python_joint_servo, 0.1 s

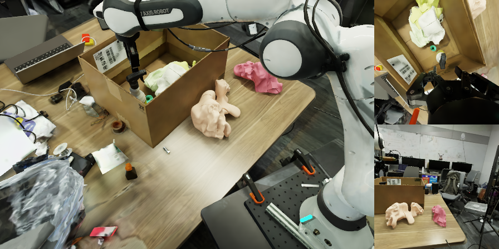R joints 21 39 9 -71 -8 111 -53, 665 342 304, 3 1 -100, -99 11 -3, 59. Camera -71 504 952, 53 -27 -81, -44 -90 0
arm.servo_j([0.366, 0.676, 0.166, -1.238, -0.140, 1.938, -0.929])
arm.gripper.move(0.059)

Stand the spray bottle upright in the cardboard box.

arm.servo_j([0.329, 0.560, 0.168, -1.319, -0.115, 1.898, -0.961])
arm.gripper.move(0.058)
